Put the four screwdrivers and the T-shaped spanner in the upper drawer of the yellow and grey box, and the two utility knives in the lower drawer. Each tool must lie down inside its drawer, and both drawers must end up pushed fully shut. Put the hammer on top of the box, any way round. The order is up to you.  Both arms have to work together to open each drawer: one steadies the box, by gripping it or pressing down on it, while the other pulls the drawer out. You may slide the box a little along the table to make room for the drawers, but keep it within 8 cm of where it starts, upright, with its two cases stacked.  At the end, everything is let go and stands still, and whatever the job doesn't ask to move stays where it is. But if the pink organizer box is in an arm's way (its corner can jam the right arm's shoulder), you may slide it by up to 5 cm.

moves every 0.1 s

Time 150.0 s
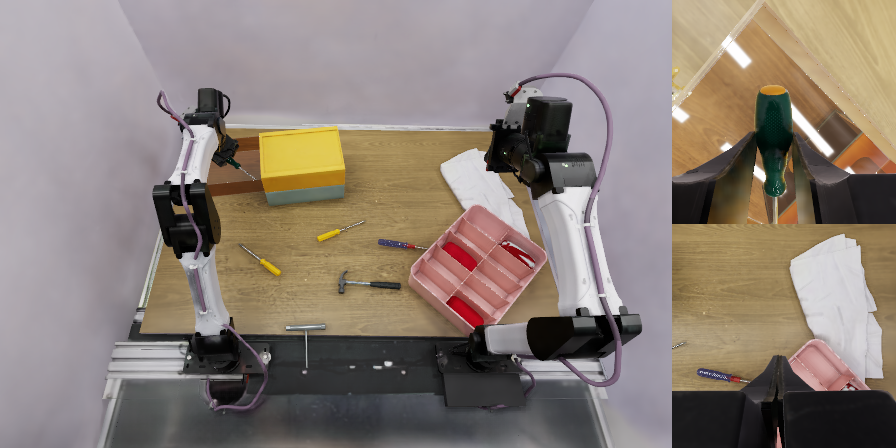C561 R587656379498558581600502501000 L428709420476585548564477573025

L517516508
L511517507498498501490
L508517507498497501490
L509518507498497502490
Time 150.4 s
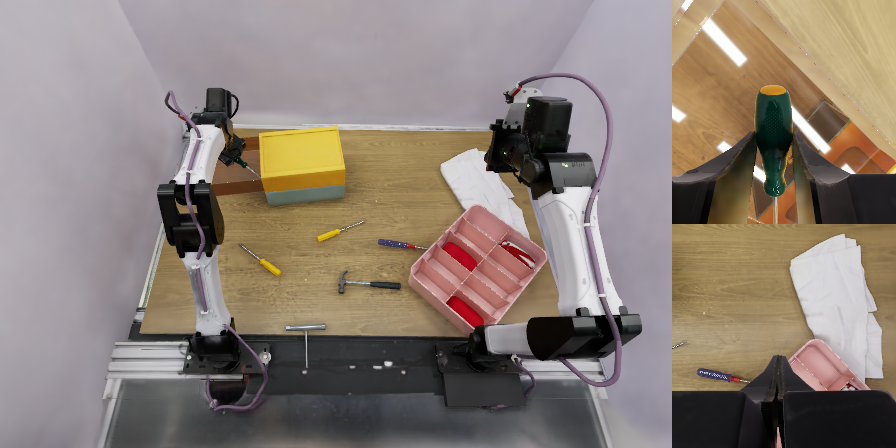C561 R587656379498558581600502501000 L432709421477585548564475573025

L510518508498497502490
L510518508498498502490
L509517508498498502490
L507516508497498502490
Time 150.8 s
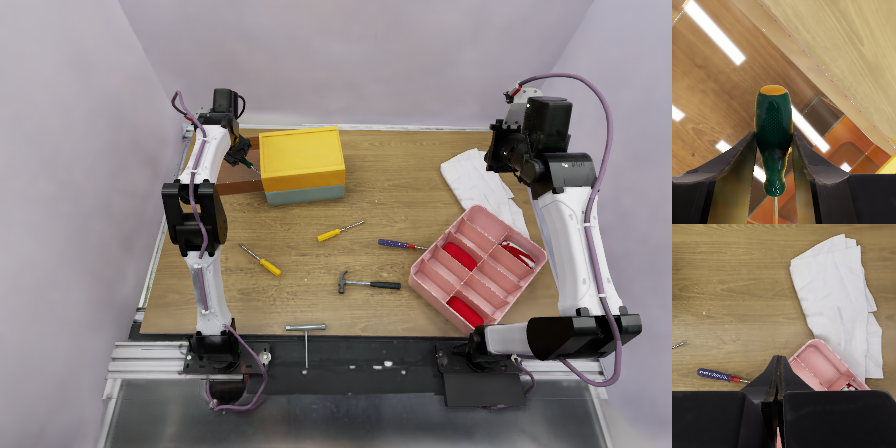C561 R587656379498558581600502501000 L435710421478585548564475573025

L504515508498497502490
L501515506497497503490
L500517503497497503490
L499517503496498503490
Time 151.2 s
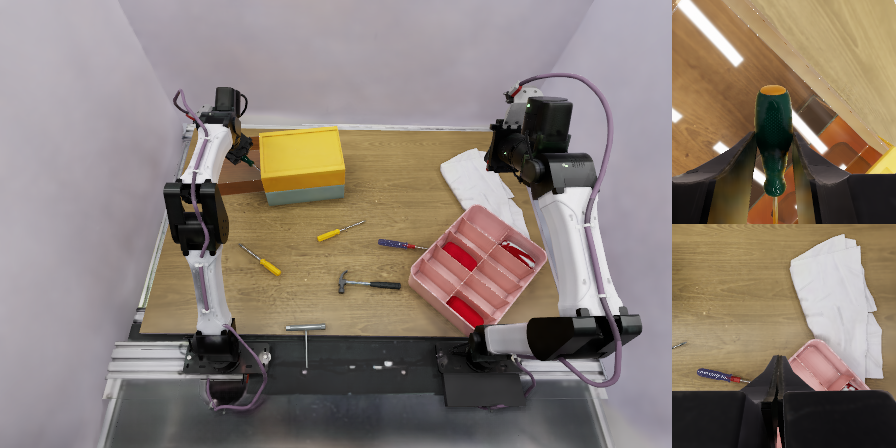C561 R587656379498558581600502501000 L436710422477584549564475573025

L499517503497498503490
L500516502497498502490
L500512500497499501490
L499504500
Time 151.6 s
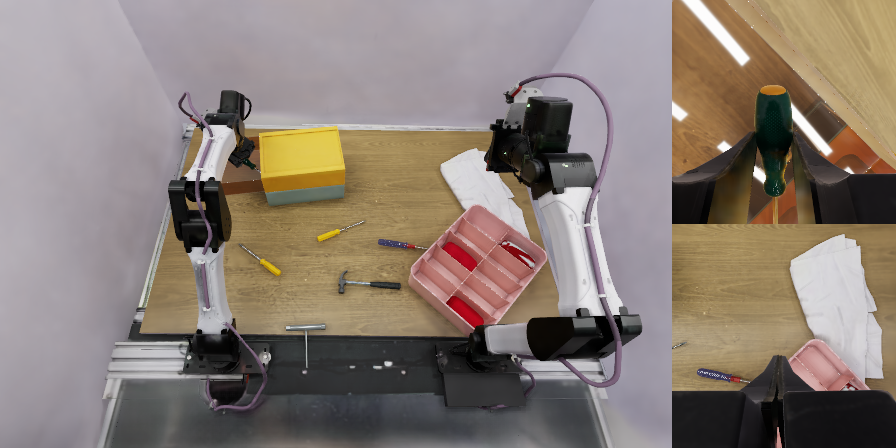C561 R587656379498558581600502501000 L436714423475585546563478575025

hold
L499496501
L499497500
L499498500
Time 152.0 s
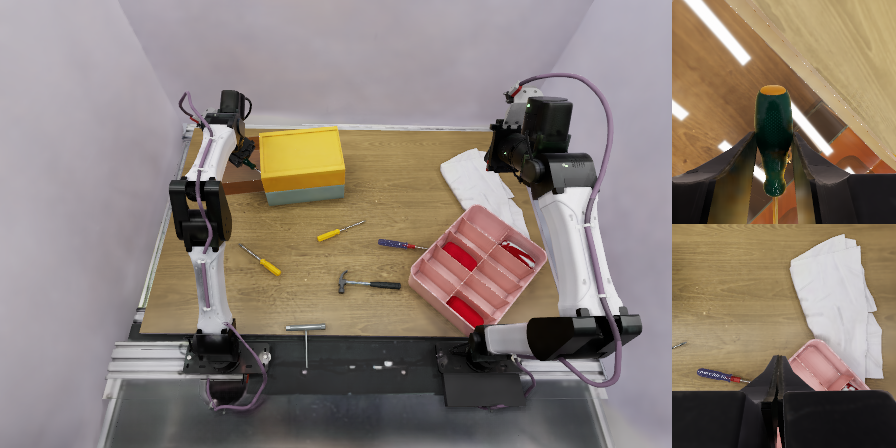C561 R587656379498558581600502501000 L436714423475585546563479575025

L499498500
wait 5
L500498500501500500514
L501498500501500500513
L501498500501500500512
hold
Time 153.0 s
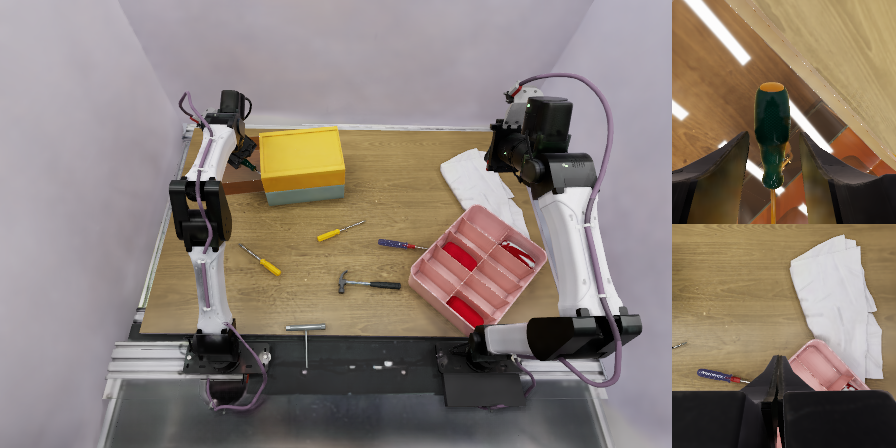C561 R587656379498558581600502501000 L436714423475585546563479575037

hold
hold
hold
L500495498
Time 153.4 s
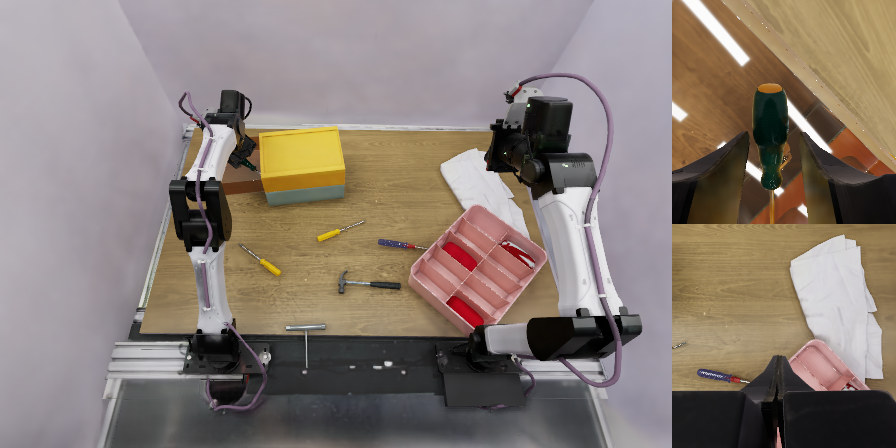C561 R587656379498558581600502501000 L436714423475585546563478575037

L500491496
L497476495
L493461493502500500500
L489445494503500501500
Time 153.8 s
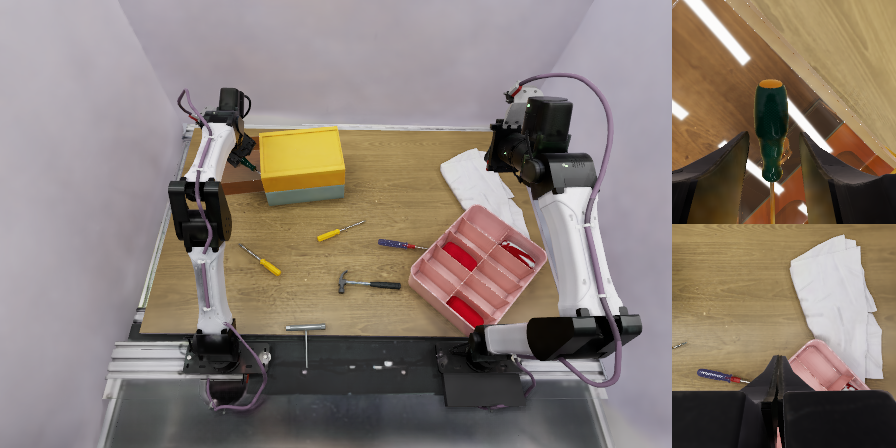C561 R587656379498558581600502501000 L436711423475585546563478575037

L486434494506500501500
L489433490505503501500
L493440483502506502500
L514459475497517504500
